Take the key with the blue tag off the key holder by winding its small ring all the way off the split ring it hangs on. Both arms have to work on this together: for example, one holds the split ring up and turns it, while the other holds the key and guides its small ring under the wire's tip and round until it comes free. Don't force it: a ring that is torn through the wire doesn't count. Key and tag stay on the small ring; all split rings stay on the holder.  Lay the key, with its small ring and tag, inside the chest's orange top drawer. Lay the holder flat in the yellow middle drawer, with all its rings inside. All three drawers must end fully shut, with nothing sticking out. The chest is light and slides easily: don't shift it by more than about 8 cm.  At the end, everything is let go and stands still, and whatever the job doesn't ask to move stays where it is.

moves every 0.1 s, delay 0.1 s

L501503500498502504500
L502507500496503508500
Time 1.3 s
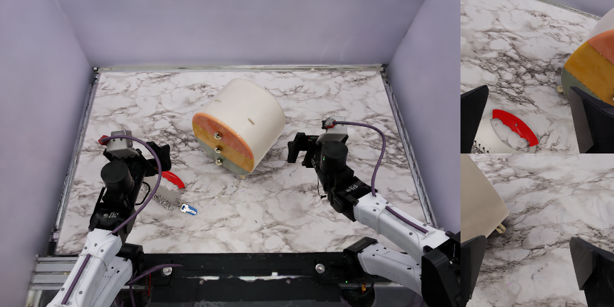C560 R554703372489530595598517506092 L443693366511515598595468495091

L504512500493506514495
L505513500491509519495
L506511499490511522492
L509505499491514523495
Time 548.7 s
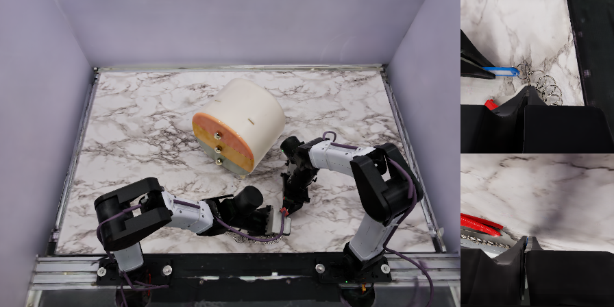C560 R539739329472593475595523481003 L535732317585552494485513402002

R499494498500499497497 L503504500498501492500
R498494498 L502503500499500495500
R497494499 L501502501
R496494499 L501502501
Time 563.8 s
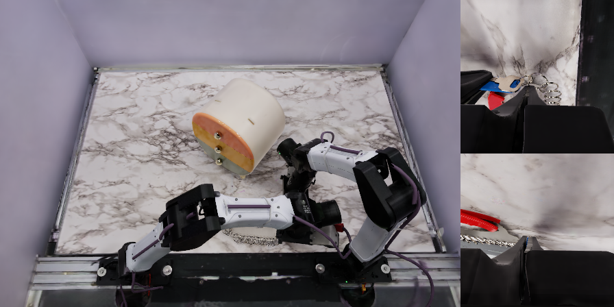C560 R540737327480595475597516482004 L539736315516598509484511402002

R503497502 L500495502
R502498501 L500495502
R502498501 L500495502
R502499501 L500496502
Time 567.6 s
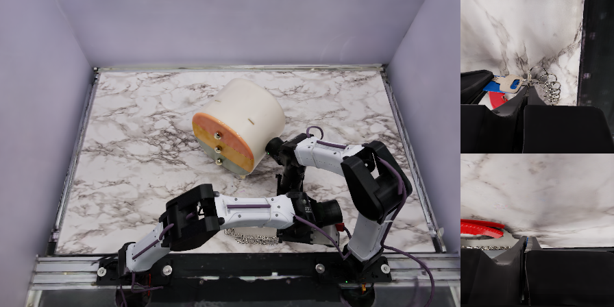C560 R539736328494596472598501482004 L539735316515598510484512402002

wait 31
R500499500
R500498500
R500497500
R500497500
R501497500
R501497501
R500498502
R500498503
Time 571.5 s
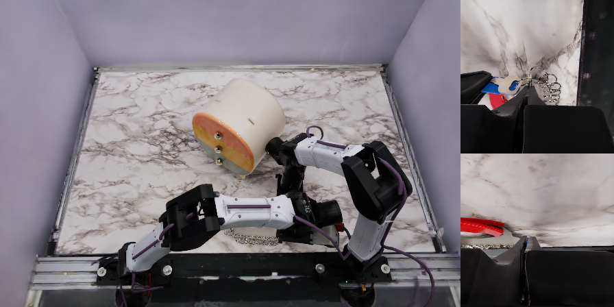C560 R539736327494596471598501482004 L539735316515598510483512402002

R500499503
R500499503
R500499503
R500499503
R500499503
R500499502
R500499502
hold
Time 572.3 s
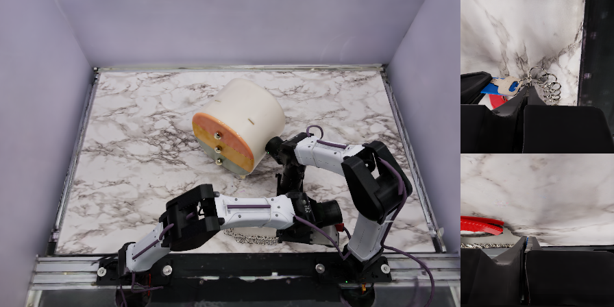C560 R539736328494596472599501483004 L539735316515598510484513402002

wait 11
R500501499
R500503497
R501504497
R502505496
R503505496
R503505496
R503504496
R503503496
R503502496
R502502496
R502502496
R503502496
R503502496
R503502496
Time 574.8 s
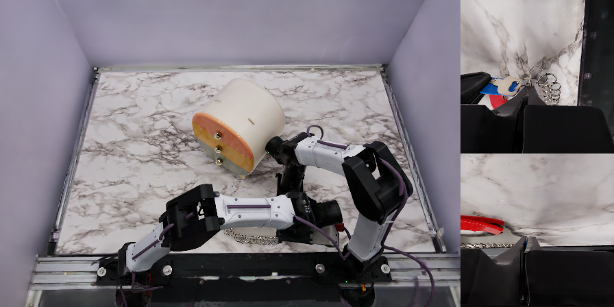C560 R539736328494596472599501483004 L539735316515598510484513402002

R502502496
R502502497
R502502498
R501501498 L500499502
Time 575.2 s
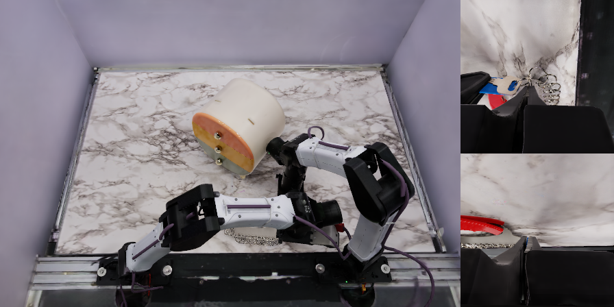C560 R540736327494596472599502483004 L539735315515598509483511402002

L500499503
L500499503
L500499503
L500499503
L500499503
L500499503
L500499503
L500499503
L500499502
L500499502
L500499502
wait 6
R500499500
hold
hold
R499498500
R499498500
R498498500
R499498500
R499498500
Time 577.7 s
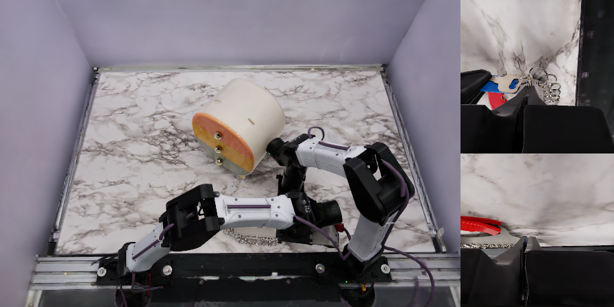C560 R540736327494596472598501482004 L539735315515599509483512402002

R499498500
R499498500
R498498501
R498498501
R498499501
R498499502
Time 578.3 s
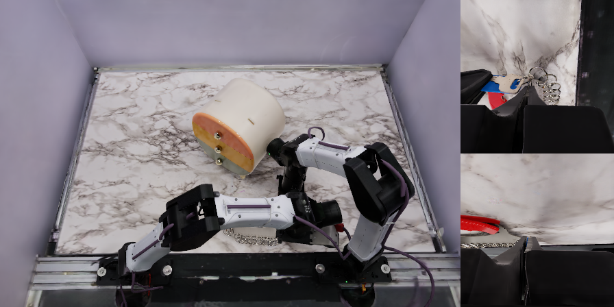C560 R540736326494596471598500482004 L539735315515599509483512402002

R498499502
R498499502
R498499501
hold
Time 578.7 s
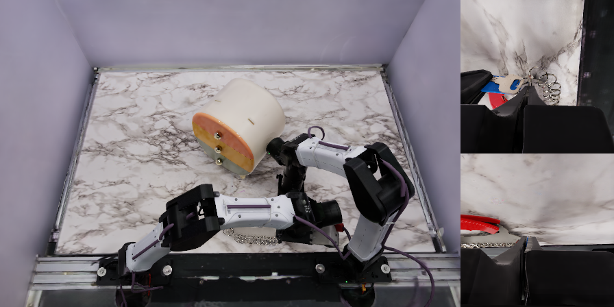C560 R540735327494596472598501482004 L539735316514598510483512402002

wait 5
R500501500500500502497 L501500499
R500502500500500503497 L501501499
R500504500501500506497
R500506500501500509497 L501502500
R501507500501501510497 L501502500
R501507499501500510497 L501502499
R501506500501500508497 L501502500500500500514
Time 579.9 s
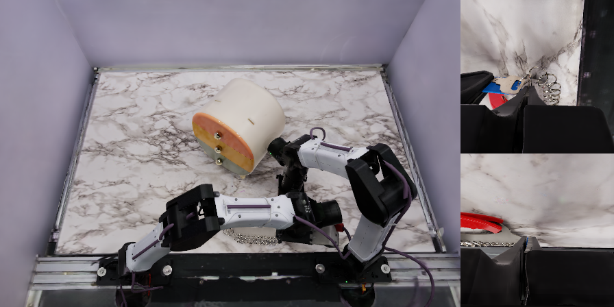C560 R539736327490596473598506482004 L539735316514598510483512402002

R500505500501499507497 L501502500500500500511
R501505500501499505497 L501502500500500500508
R501504497500500505497 L501502501
R502505497500500504497 L500502501500500497500
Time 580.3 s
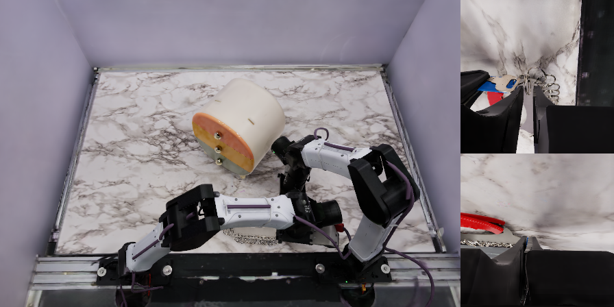C560 R539736328486596474598510482004 L539735315515598509483512402014

R502504497500500504497 L500502501500500494500
R501503496 L500501501499501487500
R500502497 L502493501498502480500
L503492500497503477500
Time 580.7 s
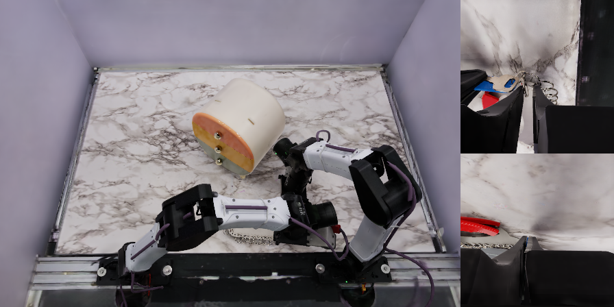C560 R540737327483595474598513482004 L538737315520598509484513402013

L506493500496503476500
R500501502 L509494501496503478500
R500501502 L509495501497503481500
R500501502 L509495501497503487500
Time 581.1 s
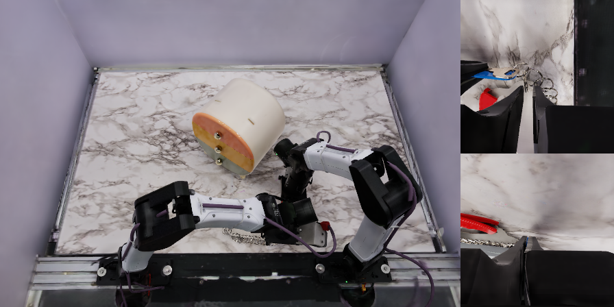C560 R539737327482595474597514483004 L536736315538592506485513402013

R501501501 L509496501498503491500
L507496501499502495500
L505495501499502496500
L504495501499502497500
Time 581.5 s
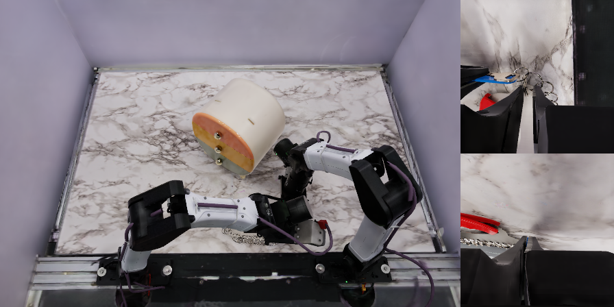C560 R539737327482595474597514483004 L537736315544590504485512402013

L504496501499502497500
L503496501500501497500
L503496501
L502496501
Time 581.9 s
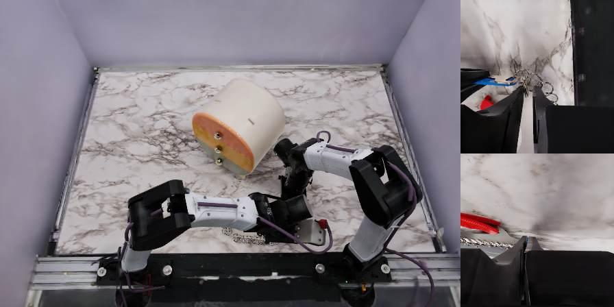C560 R539737327481595474597514483004 L538736315546589503484512402013

L501496501
L501496501
L500497501
L500497501
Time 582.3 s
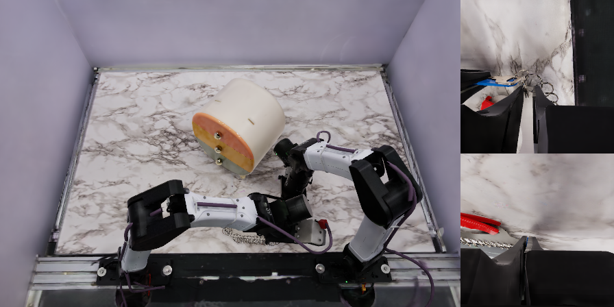C560 R539737327482595474597514483004 L538735315547588503483512402013

hold
hold
hold
hold
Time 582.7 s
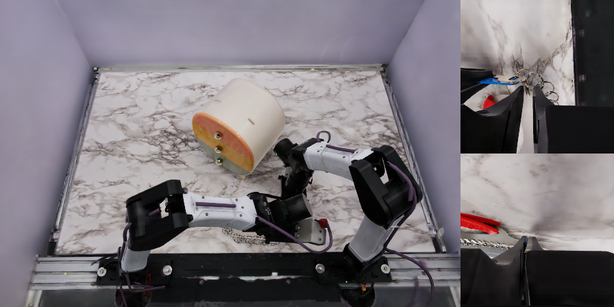C560 R539737327482595474597514483004 L538735315547588503484512402013

L499501500500500501495
L499501500500500501495
L499500500500500501495
L499500500500500501495
L499500500500500501495
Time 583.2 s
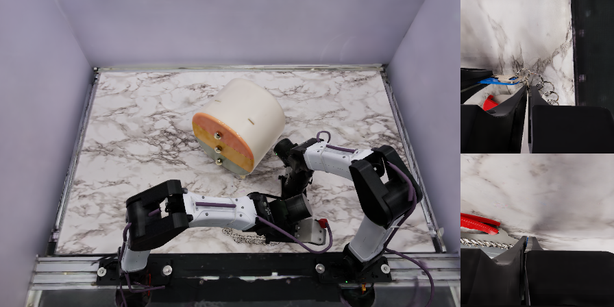C560 R539737327482595474597514483004 L538735315547588503484512402005

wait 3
L499500500500500501508
L499500501
hold
hold
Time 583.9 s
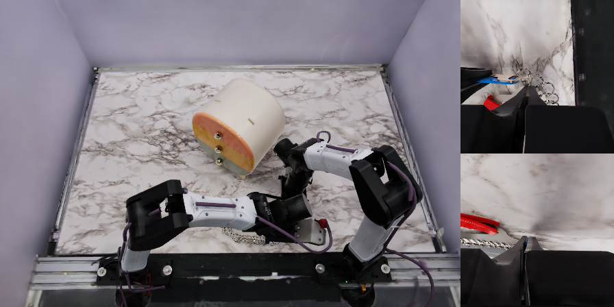C560 R539737327482595474597514483004 L538735315547588503484512402003

hold
hold
hold
hold
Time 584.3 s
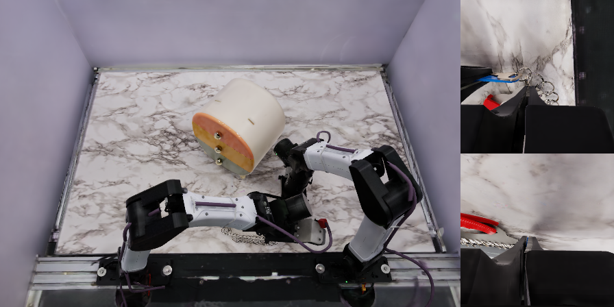C560 R539737327482595474597514483004 L538735315546589503483512402003

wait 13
R499500501 L501500500501499505500
R498500501 L501500500501498510500
R497500501 L500501500502498515500
R496499501 L495504499503497519500
